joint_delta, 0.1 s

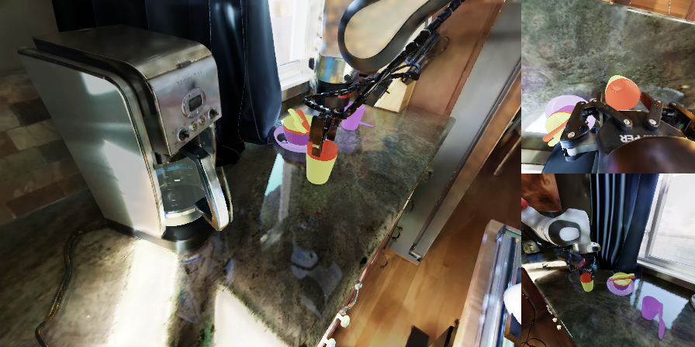R joints -7 -1 8 -135 -1 135 -8, 500 13 101, 0 0 -100, -17 99 0, 88. Camera 242 518 426, 55 -58 -60, -73 -68 0

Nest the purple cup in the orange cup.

R492472483541512429464501
